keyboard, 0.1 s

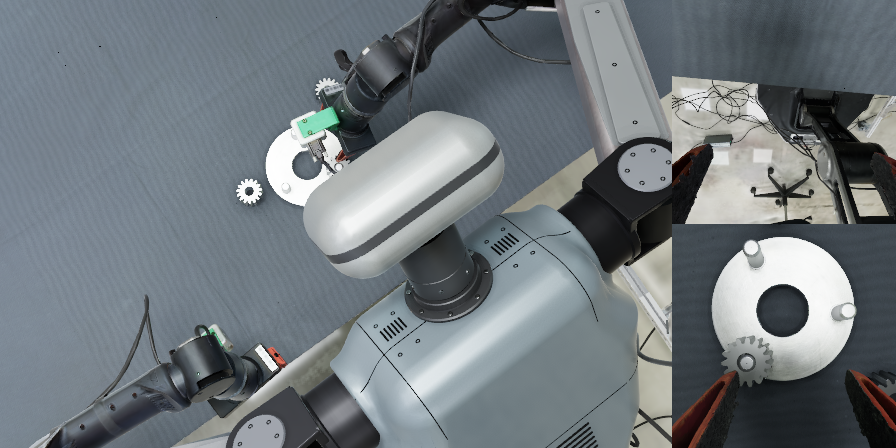R -2 1277 351, -32 94 -14, -40 0 92, 60. L -116 1268 -35, 20 98 -10, 76 -9 65, 91. Camera 1361, 0 99 16, 100 0 0

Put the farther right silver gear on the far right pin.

R> a2 f2 w19 e1
